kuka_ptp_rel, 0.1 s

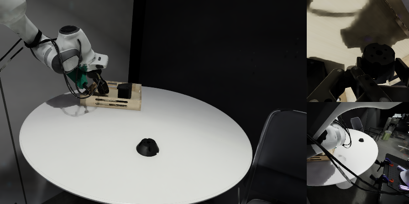R joints 38 40 -19 -97 36 172 7, 773 260 53, 60 16 -79, 13 95 29, 56. Camera 194 -374 319, 82 44 -36, 51 -85 12

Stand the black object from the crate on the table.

PTP_REL {A1 0.18, A2 -1.29, A3 -1.40, A4 1.25, A5 -2.75, A6 -5.53, A7 -0.29}
GRIP(16.1)
